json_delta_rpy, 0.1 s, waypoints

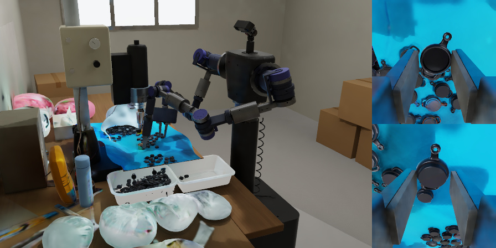R 412 -193 148, 21 29 -94, -82 57 -1, 25. L 568 -9 182, 17 -5 -98, -27 -96 0, 25. Camera 935 1678 930, -32 -88 -34, -94 34 0

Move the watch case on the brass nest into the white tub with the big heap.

{"right": {"position": {"x": -0.2, "y": 0.0, "z": -0.1}, "rotation": {"roll": 0.0, "pitch": -0.6, "yaw": -0.2}, "grip": 0.15}, "left": {"position": {"x": 0.0, "y": 0.0, "z": -0.1}, "rotation": {"roll": 0.0, "pitch": 0.4, "yaw": 0.4}, "grip": 0.15}}
